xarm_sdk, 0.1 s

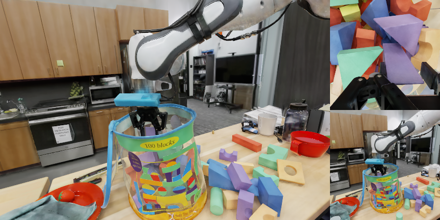R 578 320 195, 0 0 -100, 80 60 0, 55. Camera 113 556 437, 80 -53 -27, -57 -82 -7
arm.set_servo_cartesian([578.2, 320.2, 195.2, 179.9, 0.0, 126.7])
arm.set_gripper_position(533)

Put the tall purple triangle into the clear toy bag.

arm.set_servo_cartesian([576.1, 319.0, 216.7, 180.2, -0.1, 126.7])
arm.set_gripper_position(527)
